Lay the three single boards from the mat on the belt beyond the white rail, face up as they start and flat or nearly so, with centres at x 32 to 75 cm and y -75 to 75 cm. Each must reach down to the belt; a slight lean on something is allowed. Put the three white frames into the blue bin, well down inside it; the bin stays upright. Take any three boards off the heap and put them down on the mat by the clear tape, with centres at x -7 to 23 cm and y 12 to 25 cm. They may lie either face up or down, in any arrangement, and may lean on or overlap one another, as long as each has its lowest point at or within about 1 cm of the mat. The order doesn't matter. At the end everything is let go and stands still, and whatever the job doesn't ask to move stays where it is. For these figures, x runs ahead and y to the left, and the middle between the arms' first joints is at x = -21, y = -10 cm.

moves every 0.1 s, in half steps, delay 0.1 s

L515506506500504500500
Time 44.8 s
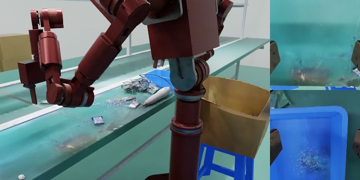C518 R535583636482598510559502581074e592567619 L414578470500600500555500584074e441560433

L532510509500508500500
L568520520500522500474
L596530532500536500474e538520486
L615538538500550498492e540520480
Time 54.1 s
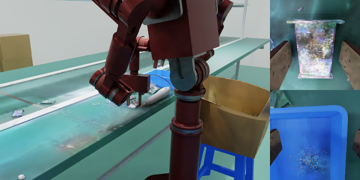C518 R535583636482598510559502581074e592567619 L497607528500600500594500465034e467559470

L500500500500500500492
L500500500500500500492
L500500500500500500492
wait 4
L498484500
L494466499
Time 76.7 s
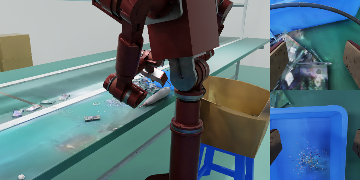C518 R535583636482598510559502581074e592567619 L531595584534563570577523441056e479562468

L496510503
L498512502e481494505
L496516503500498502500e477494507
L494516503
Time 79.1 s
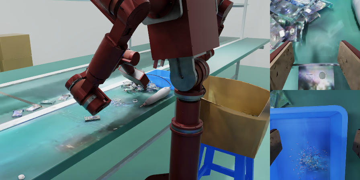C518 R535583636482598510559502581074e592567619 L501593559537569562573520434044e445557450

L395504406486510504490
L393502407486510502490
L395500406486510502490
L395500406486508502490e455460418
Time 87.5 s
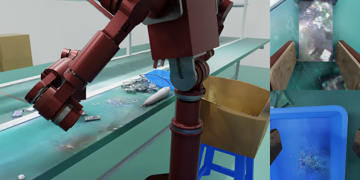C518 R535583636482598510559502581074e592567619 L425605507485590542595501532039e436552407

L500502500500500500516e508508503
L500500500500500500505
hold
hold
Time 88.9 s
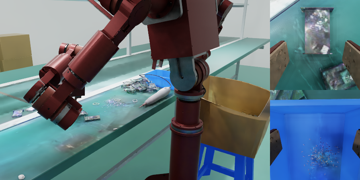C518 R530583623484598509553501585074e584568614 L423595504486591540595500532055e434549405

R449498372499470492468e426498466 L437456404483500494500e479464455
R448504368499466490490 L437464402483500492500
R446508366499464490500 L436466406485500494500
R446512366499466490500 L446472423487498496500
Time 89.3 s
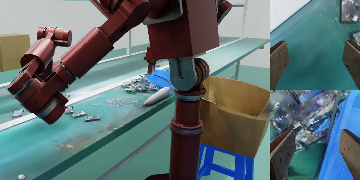C518 R518584595489599504531499595044e569568604 L410586484491595529595500531055e429542398

R448516368499466490500 L459478439492498497500e498482474
R448522368499466492500 L474486459e504494483
R448526370499468492500 L486494476
R452538378499470492500 L492496489
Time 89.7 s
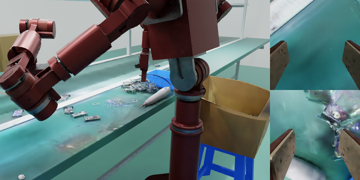C518 R507589567496600501507499600043e558565589 L403583474491596526595500531055e428538393

R455548385499472492500e466482450 L497498496
R467558416499482494500e479488471
R478560445500490498500
R489546469
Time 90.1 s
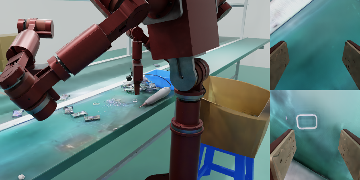C518 R499601548500600500492500600043e553563581 L403583474492596526595500532055e429538392

R496530486 Le501510510
R500514498 Le501510510
Re498498510
Re495498509
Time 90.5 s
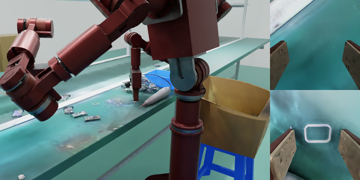C518 R500605546500600500491500600043e554564579 L403582474491596526595500532055e429538392

hold
hold
hold
hold
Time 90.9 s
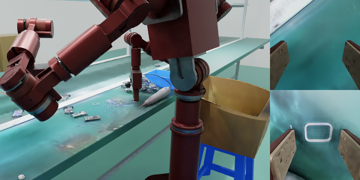C518 R499605546500600500491500600043e553564580 L403582473491596526595500532055e429538392

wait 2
R494506501
R488512504
R492512503
R500510500
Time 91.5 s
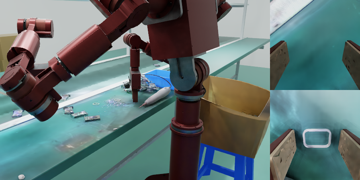C518 R498606546500600500492500600043e553563581 L403582473491596526595500532055e429538392

R502508500
R500506500e494498515
R500504500e492496515
R498504500
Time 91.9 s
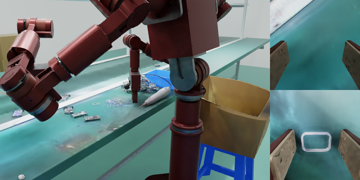C518 R498607547500600500492500600043e553563582 L403582473491596526595500532055e429538392

R500500500
R500500500
R500500500
R500498500
R500496500
hold
R500500500500500500479
R500500500500500500479
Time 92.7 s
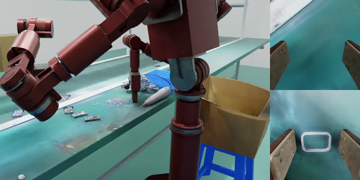C518 R498607547500600500492500600029e552563583 L403582473491596526595500532055e429538392

R500500500500500500493
R500500500500500500494
R500500500500500500494
R500500500500500500504
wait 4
R502484502
R503468504
R513442530
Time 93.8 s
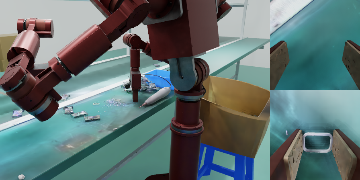C518 R499604547500600500491500600029e552563584 L403582473491596526595500532055e429538392

R524420555
R539432585
R551446610
R554462621
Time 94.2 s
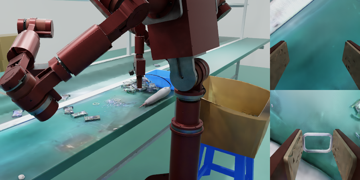C518 R507589564500600500491500600029e553562595 L403582473491596526595500532055e429538392

R557470625
R559478625
R559482627
R559486627
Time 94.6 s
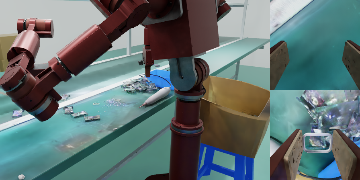C518 R519584591499600500491500600029e563562614 L403582473491596526595500532055e429538392

R559488627
R559498625
R559510627e604474590
R541550589e606486559
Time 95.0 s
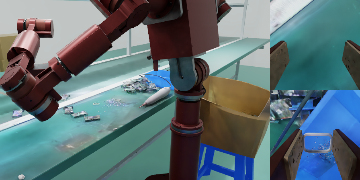C518 R531583618499600500491500600029e580560629 L403582473491596526595500532055e429538392

R526586553
R515588522
R505574505
R502550500
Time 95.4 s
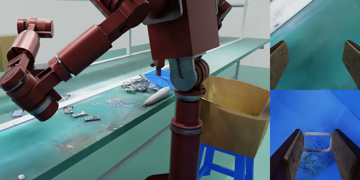C518 R534600625499600500491500600029e596560634 L403582473491596526595500532055e429538392

R502532500
R502516500500500500514
R500504500500500498514
hold
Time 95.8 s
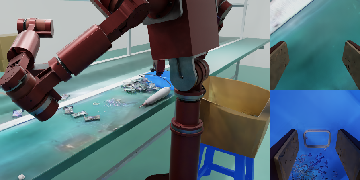C518 R535605625500600500492500600042e599561632 L403582473491596526595500532055e429538392

hold
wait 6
R500486500
R500472500
R500438498
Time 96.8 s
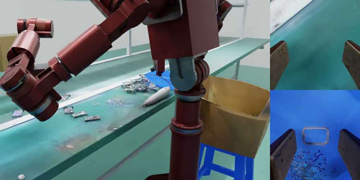C518 R535602625501600500491500600042e595560633 L403582473491596526595500532055e429538392

R498412498
R473412468500494502500
R450418437499486504500
R431458413497474507500
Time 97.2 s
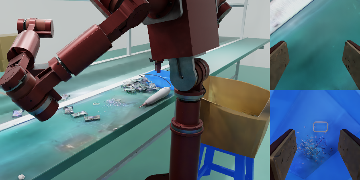C518 R530583618500600500487500599042e582559633 L403582473491596526595500532055e429538392

R419492401497464508500
R420506399497464507500
R422510396495464507500
R421514392495462507500
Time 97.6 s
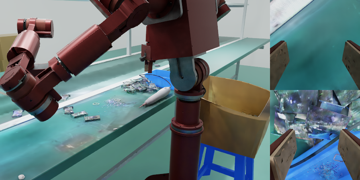C518 R513584596495600496461502592042e564558624 L403582473491596526595500532055e429538392

R420516395497462507500
R422520396495462507500
R422522398495462507500e451500426
R425526400497462507500e455500418
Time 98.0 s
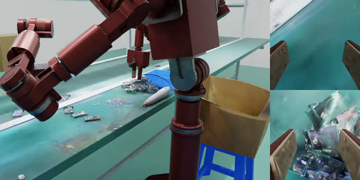C518 R496588575492599491435501576042e551557612 L403582473491596526595500532055e429538392

R426532396495462507500
R431534405495468507500
R435534413497476505500
R452540434498484502500e482498436
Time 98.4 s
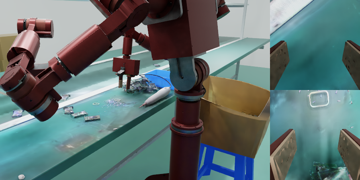C518 R481596554491599486419501558042e544556598 L403582473491596526595500532055e429538392

R467546456498490502500e500506445
R484536474
R497526490
R500512498
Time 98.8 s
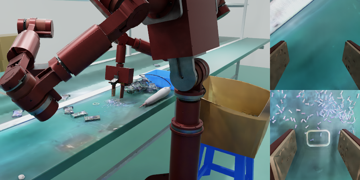C518 R476604548490598485416500555042e542555591 L403582473491596526595500532055e429538392

hold
hold
hold
R496506499502498500500
R492512497502496500500
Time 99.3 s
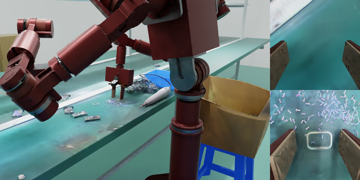C518 R476605548491598485416500554042e542556591 L403582473491596526595500532055e429538392

R495512497
R500510498
R500508500
R500506500e508508487
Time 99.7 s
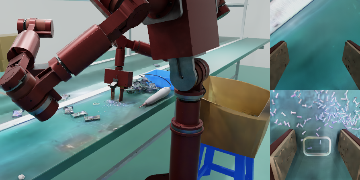C518 R475607548491598485415500553042e542556589 L403582473491596526595500532055e429538392

R500504500e510508484
R500504500
R500500500
R500500500
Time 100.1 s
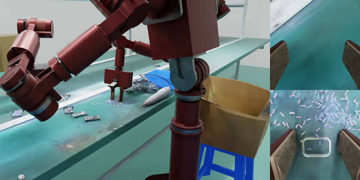C518 R475607548490598485415500553042e543556588 L403582473491596526595500532055e429538392

R500500500
R502498502
R502498502
hold
R502500500500500500481
R500500500500500500481
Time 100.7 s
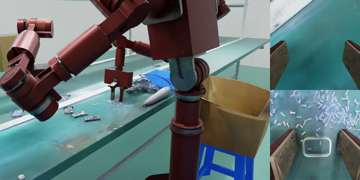C518 R475607548490598485415499553029e543556588 L403582473491596526595500532055e429538392

R500500500500500500493
R500498500500500500494
R500500500500500500494
R500500498500500500504
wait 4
R502484502
R503470504
R522450525
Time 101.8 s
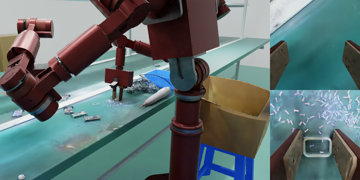C518 R476604548491599486415500553029e543557590 L403582473491596526595500532055e429538392

R543434546
R566444575
R580458591e552530553
R587466596e560530550
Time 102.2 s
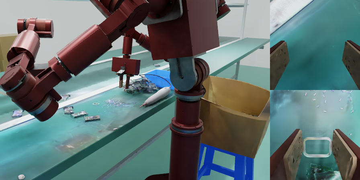C518 R489591562490598486415499552029e549559599 L403582473491596526595500532055e429538392

R587470596
R589474598
R590478600
R589482598
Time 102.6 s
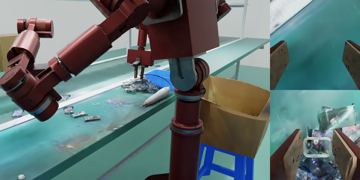C518 R508585583490599486415499553029e563563612 L403582473491596526595500532055e429538392

R589484598
R590488602
R592490600
R589502598
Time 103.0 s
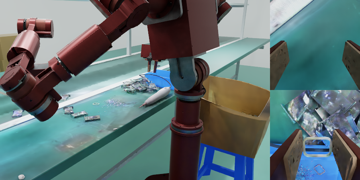C518 R527582605490598486415499552029e582562625 L403582473491596526595500532055e429538392

R587514596e633474565
R562552564e626482534
R536586537
R518586515
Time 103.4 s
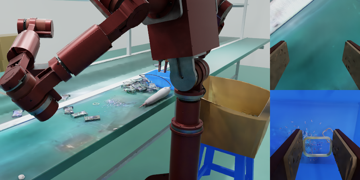C518 R540592619490598486415499552029e604560633 L403582473491596526595500532055e429538392

R507568503
R502546500
R502532500
R500514500498500500514
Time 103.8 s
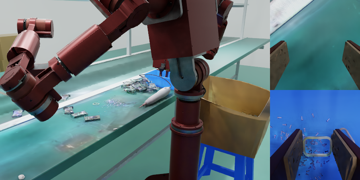C518 R541603619490599486415499553029e612561630 L403582473491596526595500532055e429538392

R500502500498500500514
hold
hold
hold
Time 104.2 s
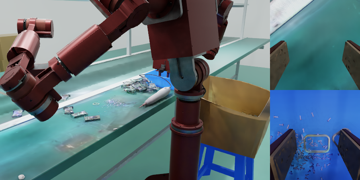C518 R541604619491598485415500553042e612561630 L403582473491596526595500532055e429538392

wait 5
R500484500
R500468500
R495430497
R493398493
R456414462499508504500
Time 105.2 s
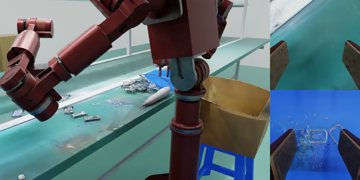C518 R541590619491598485415501553042e603561631 L403582473491596526595500532055e429538392

R419436429497516507500
R400472412495522509492
R395498404496526511492
R396508400494526511500
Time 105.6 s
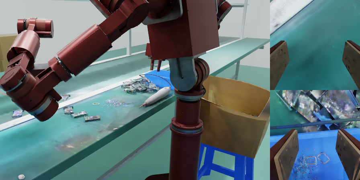C518 R522583602483597485426498567036e582564624 L403582473491596526595500532055e429538392

R397514404494528511500
R395516404494532511500
R399518404494532511500e450510424
R399518406494534511500
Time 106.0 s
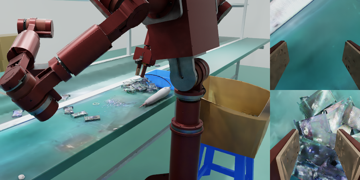C518 R499587582471595486445496583036e569567607 L403582473491596526595500532055e429538392

R397518402494536513500
R397520402494534513500
R399520404494532511500
R401518405494532511500
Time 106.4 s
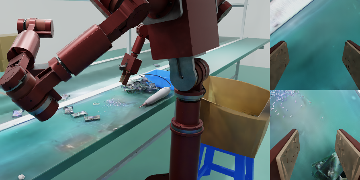C518 R476591561459591491470496595036e560566589 L403582473491596526595500532055e429538392

R399518402494530511500
R403520407495524509500
R406516409495520509500e440456448
R427526428497514507500e450462473
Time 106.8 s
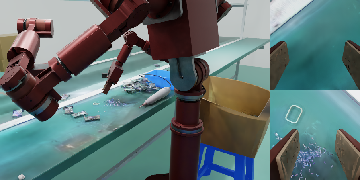C518 R456596541452588496491500600036e552562573 L403582473491596526595500532055e429538392

R446538451499508504500
R470530472
R490526489
R497512496e491496509
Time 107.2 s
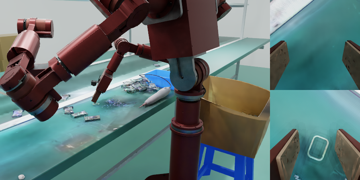C518 R448603535450587497494500600036e546557570 L403582473491596526595500532055e429538392

Re494498511
hold
hold
hold
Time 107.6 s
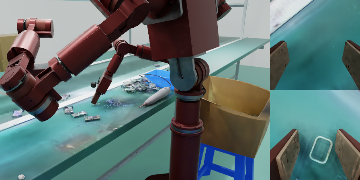C518 R448604534450587496494501600036e547558570 L403582473491596526595500532055e429538392

R500502502501506504500
R501502504501514510500
R501502506501522518500
R501502508501528522500
R503504506502522516500e515512504
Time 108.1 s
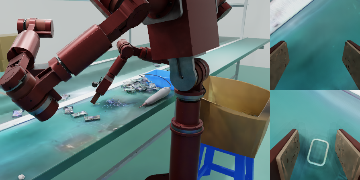C518 R448604536440580506511500599036e550560569 L403582473491596526595500532055e429538392

R502504502501512510500e502504512
R500508502501504506500
R500510502
R500508500
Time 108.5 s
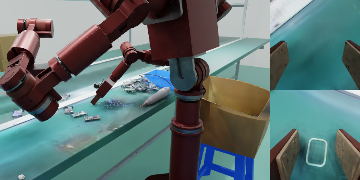C518 R448605536436576510516501599036e552562569 L403582473491596526595500532055e429538392

R500506500
R500506500
R500506500
R500506500
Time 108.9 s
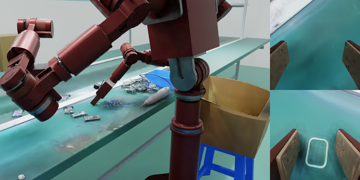C518 R448605536436576510516501599036e552562569 L403582473491596526595500532055e429538392

R500500500
R500500500
R502500500
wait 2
R500500500500500500479
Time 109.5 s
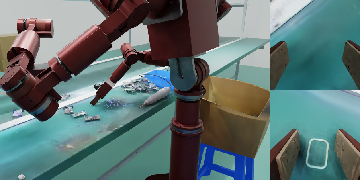C518 R448605536436576510516501599036e552562569 L403582473491596526595500532055e429538392

R500500502500500500479
R500500500500500500493
R500500500500500500494
R500500500500500500494
R500500500500500500504
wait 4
R502484502
R505470503
